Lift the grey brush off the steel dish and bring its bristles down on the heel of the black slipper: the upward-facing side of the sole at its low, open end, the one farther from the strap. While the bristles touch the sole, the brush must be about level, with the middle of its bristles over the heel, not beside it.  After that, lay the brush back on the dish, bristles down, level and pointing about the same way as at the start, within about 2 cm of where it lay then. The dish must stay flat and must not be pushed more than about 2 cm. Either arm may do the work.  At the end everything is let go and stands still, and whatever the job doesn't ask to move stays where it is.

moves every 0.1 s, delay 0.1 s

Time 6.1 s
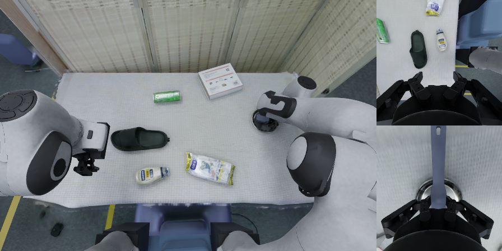C568 R610719354500600500485500401032e578583268 L431649291499600498500498400085e432562174

R500500500500500500468
hold
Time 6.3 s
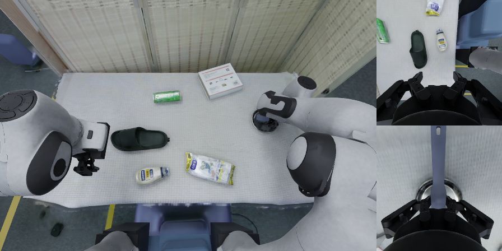C568 R610719354500600500485500401032e578583268 L431649291499600498500498400085e432562174

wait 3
R499487500
R499474500
R489458498
R479443493
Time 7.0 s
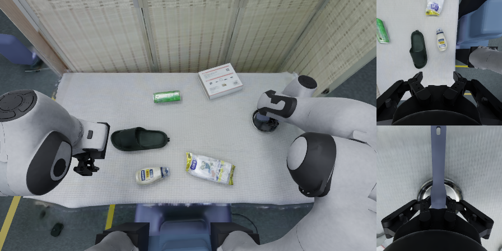C568 R611716355500600502485502401032e577582267 L431649291499600498500498400085e432562174

R465446488
R454455482
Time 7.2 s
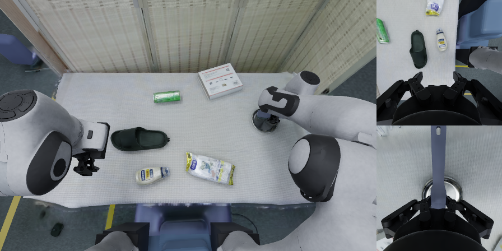C568 R608709357499600503486503401032e576579264 L431649291499600498500498400085e432562174

R447467477497501500490
R444481474496501499490
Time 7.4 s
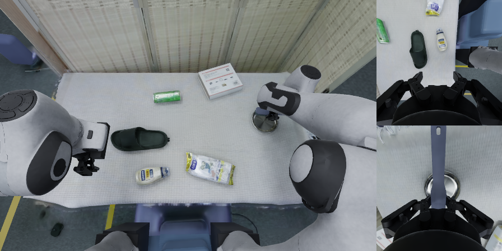C568 R601703357499600503487503401032e573575261 L431649291499600498500498400085e432562174

R445489473496501499490
R448492474496501499490
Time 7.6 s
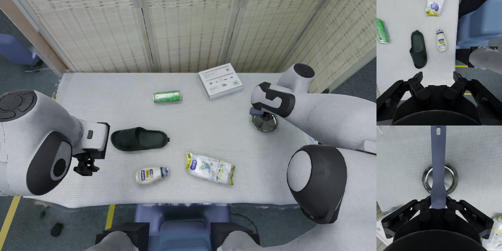C568 R592702355498600502487502401032e570573259 L431649291499600498500498400085e432562174

R465493477497501498490
R467493479498501498490
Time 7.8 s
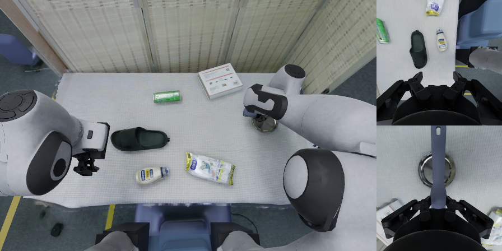C568 R585702353498600501488500401032e568571258 L431649291499600498500498400085e432562174

R466493480499501497490
R459493480499501497490
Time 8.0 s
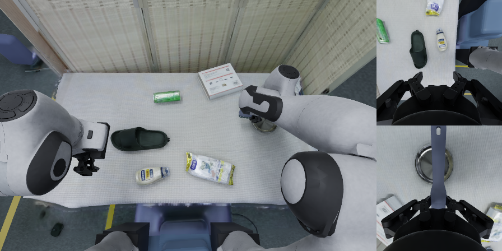C568 R581702352497600500488500401032e566571257 L431649291499600498500498400085e432562174

R468493483500501497490
R465493483
